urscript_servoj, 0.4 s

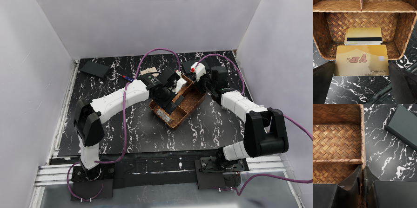R joints 6 81 45 4 -22 -32, 394 -222 146, 75 44 -50, 62 -73 29, 5. L joints -55 110 101 -54 -3 -4, 262 -49 161, 30 -34 -89, -76 -65 0, 85. Camera -153 11 868, 51 -2 -86, -6 -100 -1
servoj([0.0987, 1.4091, 0.7794, 0.0714, -0.3810, -0.5513]) # right
rq_move(242) # right
servoj([-0.9631, 1.9231, 1.7601, -0.9378, -0.0600, -0.0671]) # left
rq_move(17) # left

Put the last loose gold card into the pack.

rq_move(255) # right
servoj([-0.9504, 2.0396, 1.7773, -0.9147, -0.0491, -0.0585]) # left
rq_move(27) # left
